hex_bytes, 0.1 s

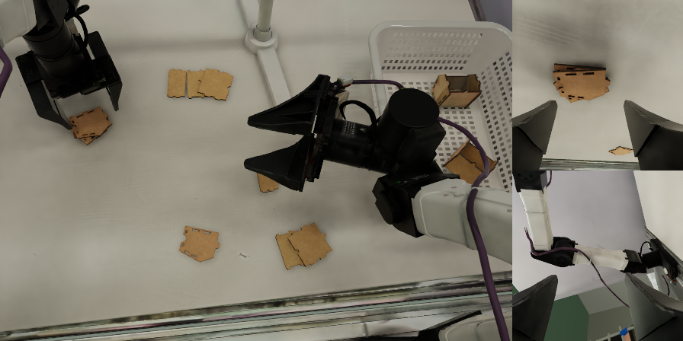R 47 533 253, -96 10 27, 1 94 -35, 74. L -214 677 365, 2 100 4, 89 -3 46, 73. Camera 719, 8 93 37, 100 -9 0

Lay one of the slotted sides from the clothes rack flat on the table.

80080080080080080023A80080080080080080027E
